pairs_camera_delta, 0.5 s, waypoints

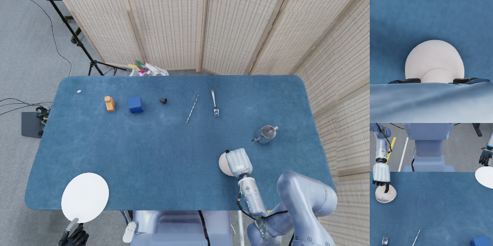R 219 175 776, 1 36 93, -35 -87 34, 47, tips -14 99 108, -31 142 133, -29 79 78, -42 81 65, -57 77 56. L -443 408 743, -1 -90 44, 1 44 90, 34, tips 12 90 116, 30 121 143, 31 72 91, 42 74 73, 59 72 65. Camera 849, -1 -38 -93

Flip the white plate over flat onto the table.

R: position x=+0 y=+5 z=+2 rotation rx=-1.1 ry=+0.0 rz=-0.2 grip=-47 thumb thumb_x=+0 thumb_y=+0 thumb_z=+0 index index_x=+0 index_y=-1 index_z=+0 | L: position x=-1 y=-4 z=-4 rotation rx=-0.5 ry=+0.0 rz=+0.0 grip=-34 thumb thumb_x=-4 thumb_y=+6 thumb_z=-14 index index_x=-1 index_y=-15 index_z=-5
